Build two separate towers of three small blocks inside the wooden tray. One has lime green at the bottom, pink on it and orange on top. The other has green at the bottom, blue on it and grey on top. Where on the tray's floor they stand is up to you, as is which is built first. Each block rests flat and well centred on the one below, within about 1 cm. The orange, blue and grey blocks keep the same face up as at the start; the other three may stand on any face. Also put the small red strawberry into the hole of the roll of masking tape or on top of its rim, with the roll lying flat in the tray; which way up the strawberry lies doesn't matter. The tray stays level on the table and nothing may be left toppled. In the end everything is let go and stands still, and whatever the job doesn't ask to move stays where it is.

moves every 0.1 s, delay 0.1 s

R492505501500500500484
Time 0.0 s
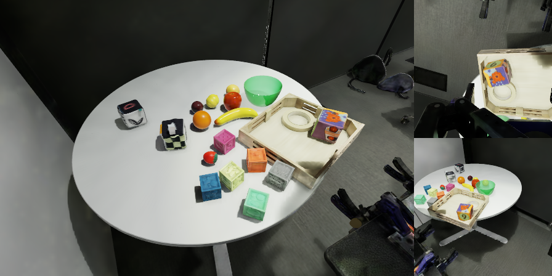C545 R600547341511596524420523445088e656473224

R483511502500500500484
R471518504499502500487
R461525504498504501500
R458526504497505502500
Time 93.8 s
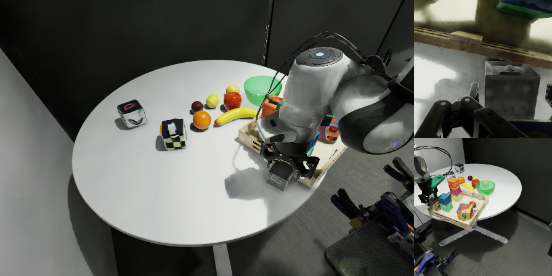C545 R541633337500600500580500439080e603476316

R499502501
hold
hold
hold
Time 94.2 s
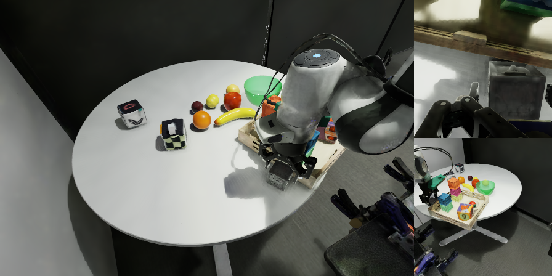C545 R540634338499600500580500439080e603477317

hold
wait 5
R501498500500499499460
R501498500500499499460
R501498500500499499460
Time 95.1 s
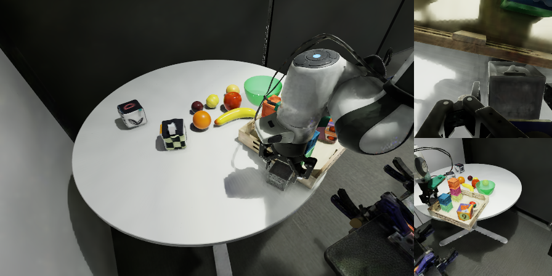C545 R540634338500600500580500439072e603477317

R500498500500499500460
R500498500500499500460
R500499499500499500460
R500499499500499500460
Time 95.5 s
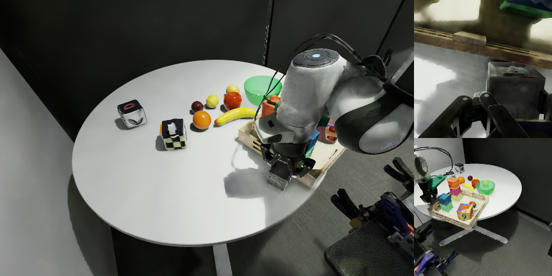C545 R540634338500600500580500439048e603477317

R500499499500499500460
hold
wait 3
R498489498
R496479495
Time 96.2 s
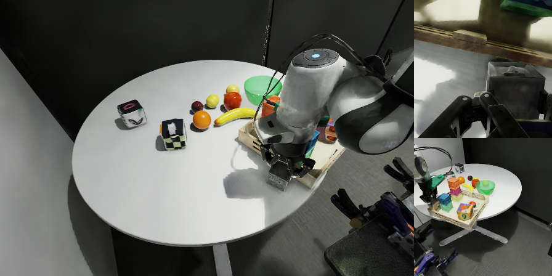C545 R540633337500600500580500440048e604475316

R497458496
R500441497
R508428502499504500490
R516421506500507500490
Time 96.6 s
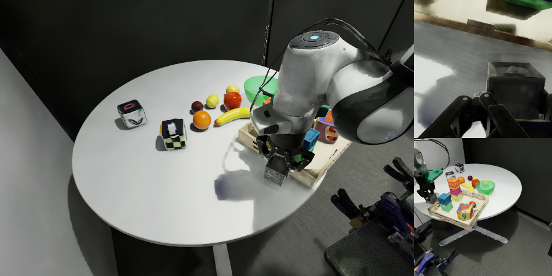C545 R537623337500600499580500441048e608471311

R528426516501510500490
R537433523501511499490
R542455529501511499490
R543473532501510500490
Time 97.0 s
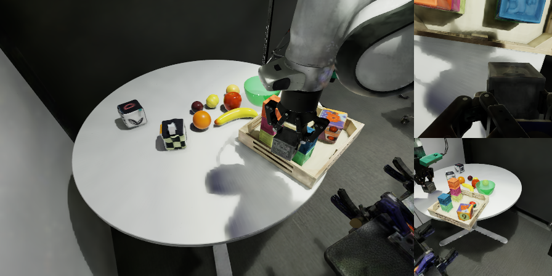C545 R543599343501600500574499433048e617460293

R540487531500509501490
R529496522499507501490
R524504519498506502490
R519509517498505502490
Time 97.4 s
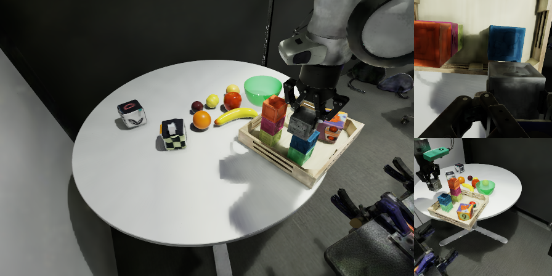C545 R553596351502600501570500429048e619458287

R516511516498504502490
R513512516499504503490
R509512514499503503490
R505514512499502503490
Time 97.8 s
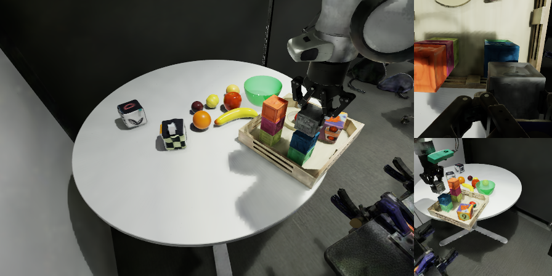C545 R558597355502600500568498426048e620458288

R502515509
R499516508
R498516507500501503490
R498516507500502503490
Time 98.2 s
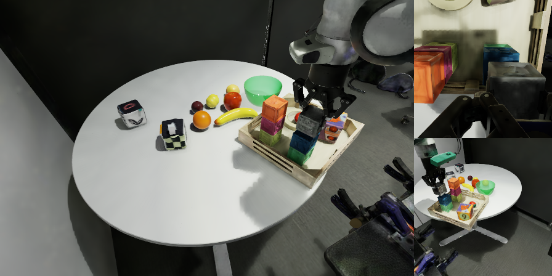C545 R560600356502600499568498427048e620459291

R498517507501502503490
R498514507501503503490
R497511505500503503490
R497508505500504502490
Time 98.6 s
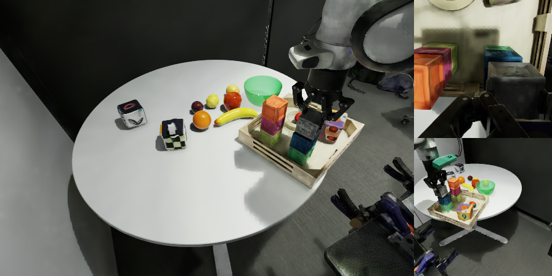C545 R560602356502600499569498428048e620459294

R497506505500504502490
R496505505501504502490
R496505505501503503490
R497505504500503502490
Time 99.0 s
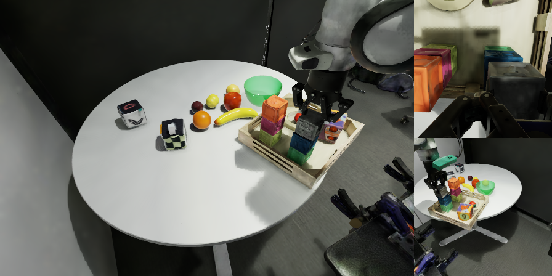C545 R560603357502600500568499427048e620460295

R498504503
R499503502
R498501501
R498499501
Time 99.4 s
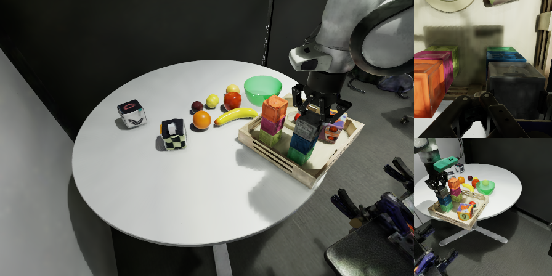C545 R560604357500600499566499425048e620460297

R498498501
R498498501
hold
hold
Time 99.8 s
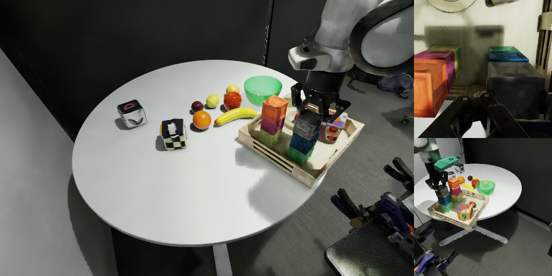C545 R559604358500600500566500425048e620460297

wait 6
R502502499
R501505499
R501505500500500500523
R501504500500500500523
R500502501500500501523
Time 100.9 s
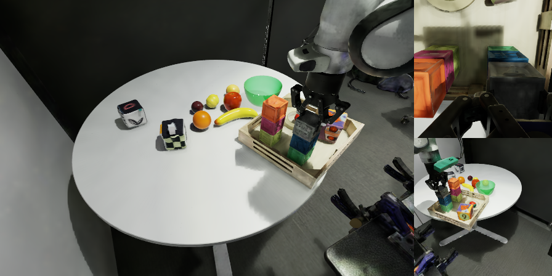C545 R559605357501600499567499425051e620461298

R500501501501500501516
R499500501501500501507
hold
hold
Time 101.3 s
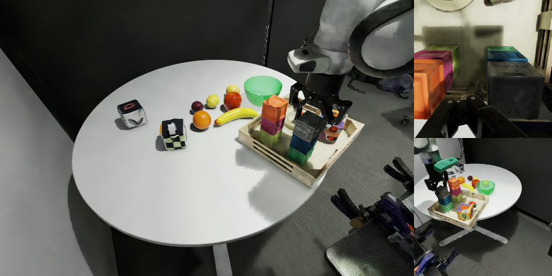C545 R559605357501600499567499425071e620461298

hold
hold
hold
hold
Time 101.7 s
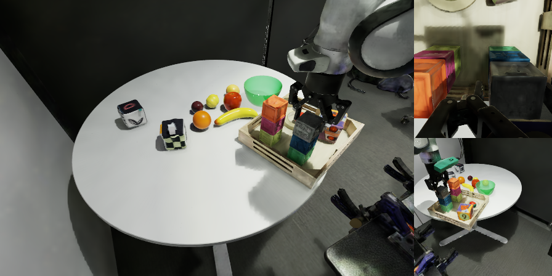C545 R559605358500600500567500425071e620461298

hold
R502492499
R502482499
R503461498500500500517
R505442495499499500517
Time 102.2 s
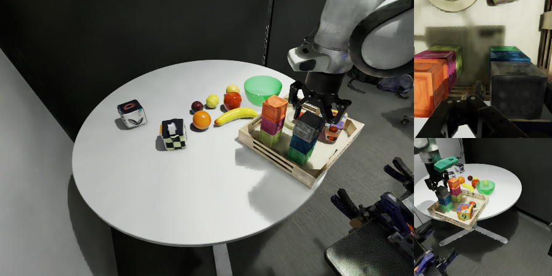C545 R559603358499600500566501425074e620460294

R511430487500498499514
R517425481
R518437478
R518452477
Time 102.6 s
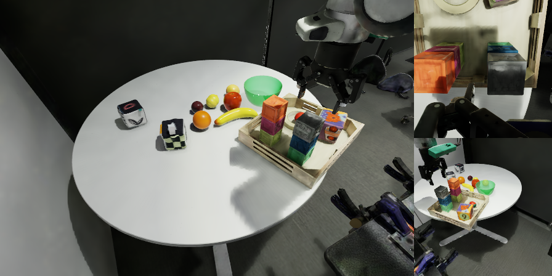C545 R560587357499600500566501424088e621457280

R515473481
R511487486
R508496489497499500500
R505499491496499501500
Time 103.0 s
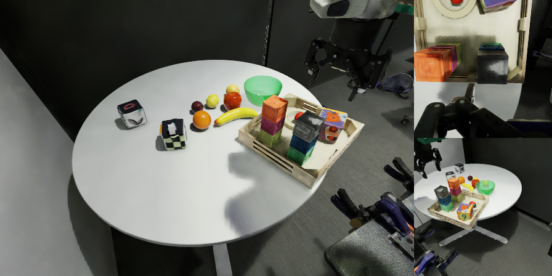C545 R563578354501600503566502425088e623456266

R503499492496499501500
R502498492496498501500
R501498494497498501500
R501497497
